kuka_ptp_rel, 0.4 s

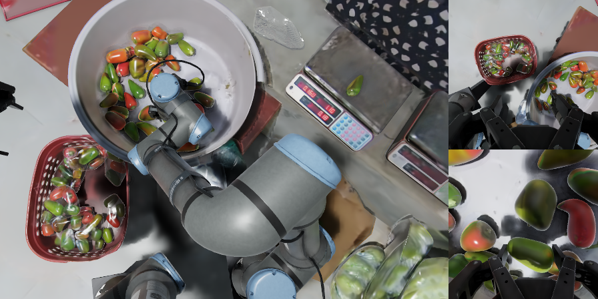R joints -58 -121 -111 -39 90 48, 545 -19 217, 0 0 -100, -29 -96 0, 73. L joints -62 -82 -88 -99 89 -42, 446 282 650, 3 -2 -100, 93 -36 3, 88. Camera 240 -53 1290, 16 -12 -98, -16 -98 9

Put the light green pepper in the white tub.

R: PTP_REL {A1 -0.06, A2 -0.64, A3 -0.20, A4 0.86, A5 0.01, A6 -0.06}
R: GRIP(87.5)
L: GRIP(87.4)
